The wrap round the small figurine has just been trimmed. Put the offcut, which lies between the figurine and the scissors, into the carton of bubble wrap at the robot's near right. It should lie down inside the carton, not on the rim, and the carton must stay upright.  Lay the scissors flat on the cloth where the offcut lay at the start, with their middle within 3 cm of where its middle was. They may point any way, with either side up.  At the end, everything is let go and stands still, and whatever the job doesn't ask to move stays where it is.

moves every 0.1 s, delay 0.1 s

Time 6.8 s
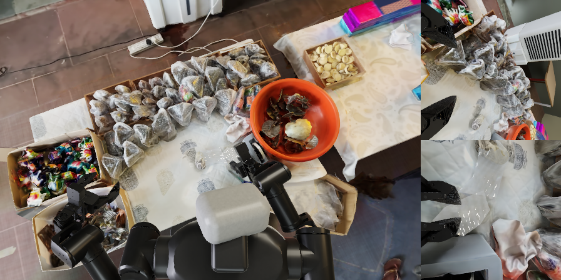C573 R526844332475587543587500550025e582780239 L400787303529559575593502462092e434767193

R499502496
R500502497
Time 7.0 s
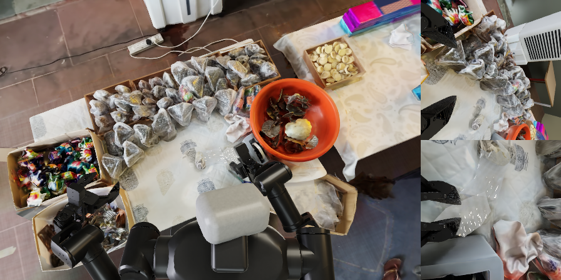C573 R526844331474587542586501551025e583779240 L400787303529559575593502462092e434767193

R499502497
R499502497
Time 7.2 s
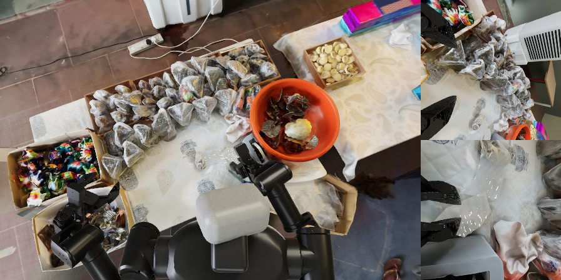C573 R526844331474587542586501551025e583779239 L400787303529559575593502462092e434767193

R500502497
R500502498
R500501498
R500501498
R495501491499500501500
R490501484498500503500
R487501480497500505500
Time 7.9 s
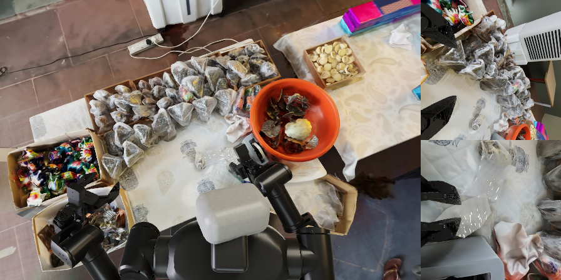C573 R525844329473587542586502551025e583779238 L400787303529559575593502462092e434767193

R487501480496500505500
R492501486497500503500
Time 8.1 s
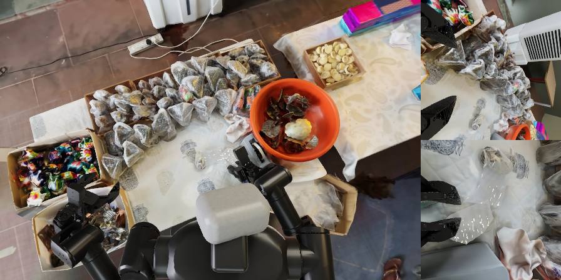C573 R522843325470587540586506551025e582780236 L400787303529559575593502462092e434767193

R493502488e505499496
R494500490e506499496
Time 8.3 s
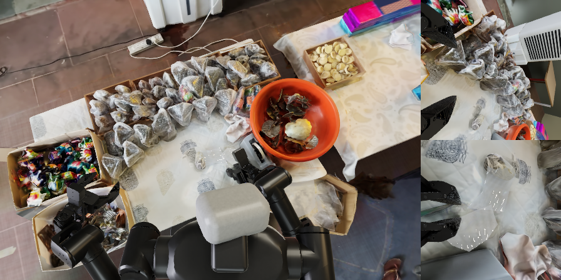C573 R520844322469587538586508551025e582780235 L400787303529559575593502462092e434767193

R494501490
R496501493
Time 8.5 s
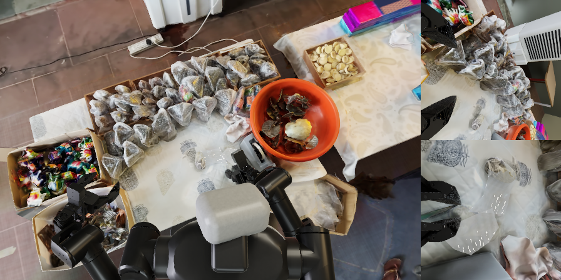C573 R520845320469587538586508551025e583780234 L400787303529559575593502462092e434767193

R498495499
R499493502
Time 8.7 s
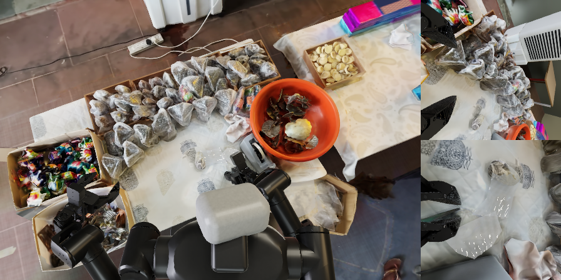C573 R519845319469588537585508551025e583780233 L400787303529559575593502462092e434767193

R499488504502501500500e504499505
R501484505503501498500e504499506
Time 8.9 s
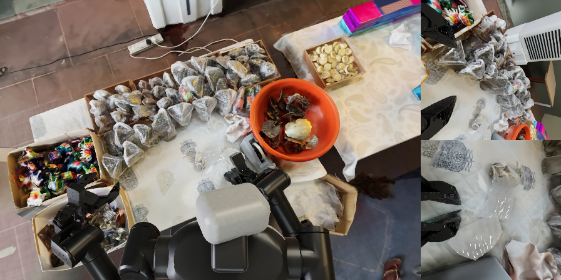C573 R518843318469588537586509551025e583780234 L400787303529559575593502462092e434767193

R503488507503501498500
R500493506
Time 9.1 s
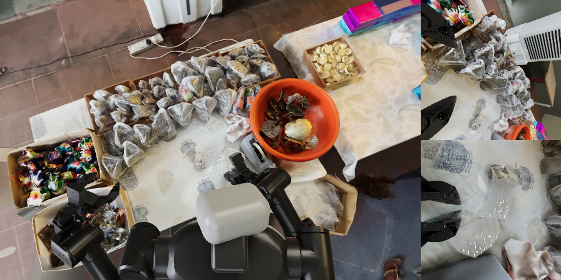C573 R519841318471588538586506551025e583779234 L400787303529559575593502462092e434767193

R500496505
R500496505
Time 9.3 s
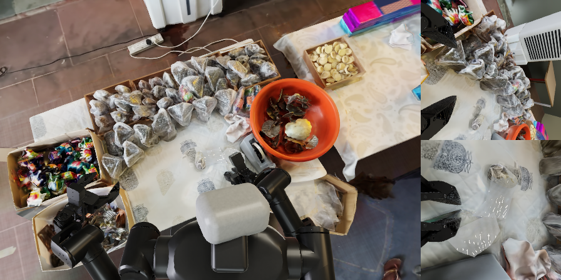C573 R519841318471588539586506551025e583779234 L400787303529559575593502462092e434767193

R500496505
R500496505
R501498504
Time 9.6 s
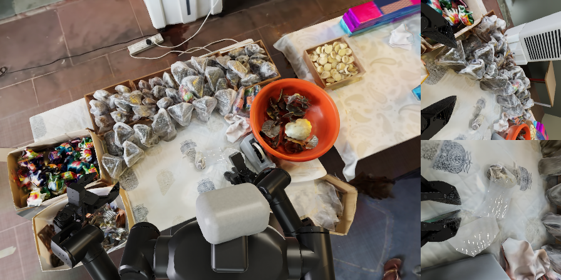C573 R519841319471587539586506551025e583779234 L400787303529559575593502462092e434767193

R501499503
R501499502
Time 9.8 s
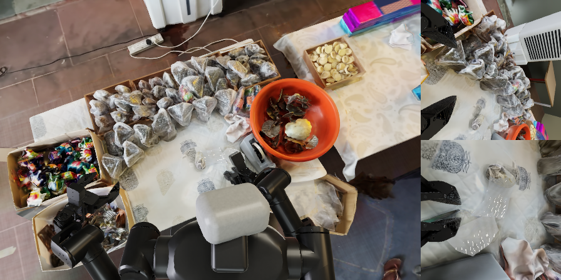C573 R519840319471587539586506551025e583779234 L400787303529559575593502462092e434767193

hold
hold
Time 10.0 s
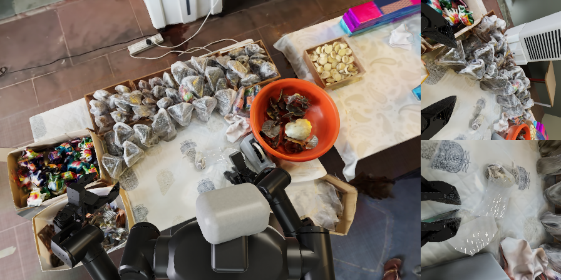C573 R519840320471587540586506551025e583779236 L400787303529559575593502462092e434767193

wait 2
R499498505498493497500
R498496511497487495500
R498493518498484493509
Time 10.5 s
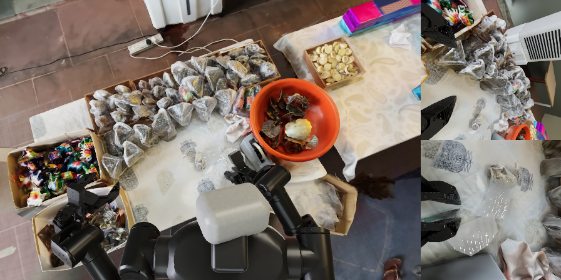C573 R519839321471589535582504558025e584779242 L400787303529559575593502462092e434767193

R500496515497482492509
R500498514496482492519e520475560
